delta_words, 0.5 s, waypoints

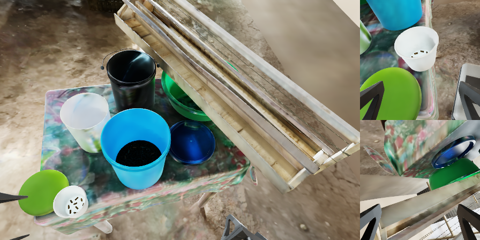R 215 556 71, 3 63 78, -84 -41 36, 89. L -331 625 100, 82 46 35, 30 18 -94, 89. Base. Camera 711, 9 83 56, 99 -11 0

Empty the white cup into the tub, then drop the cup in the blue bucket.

R close 1 L right 8 down 16 away 11 tipnear 7 ccw 4 tipright 11 close 1
